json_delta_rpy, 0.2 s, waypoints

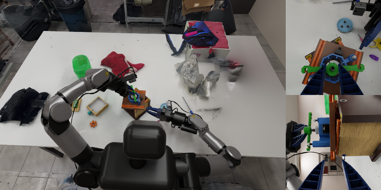R 359 -39 132, 29 96 0, 0 0 -100, 35. L 438 63 221, 20 -58 -79, -95 -32 -1, 24. Camera -130 -32 1051, 55 3 -83, 5 -100 0

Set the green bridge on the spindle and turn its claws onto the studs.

{"right": {"position": {"x": 0.0, "y": -0.1, "z": -0.2}, "grip": 0.35}, "left": {"position": {"x": 0.0, "y": 0.1, "z": -4.4}, "rotation": {"roll": -0.1, "pitch": 0.1, "yaw": 0.0}, "grip": 0.00}}
